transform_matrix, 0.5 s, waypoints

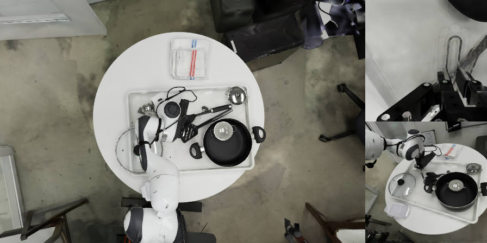R 748 6 43, 3 21 -98, -99 16 0, 16. Camera 650 -115 1526, 4 0 -100, 8 -100 0
matrix: -0.158 -0.987 0.031 0.748 -0.964 0.161 0.210 0.006 -0.212 0.003 -0.977 0.043; gripper: 0.016

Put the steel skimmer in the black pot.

matrix: -0.164 -0.986 0.029 0.747 -0.965 0.166 0.205 0.008 -0.207 0.006 -0.978 0.058; gripper: 0.000
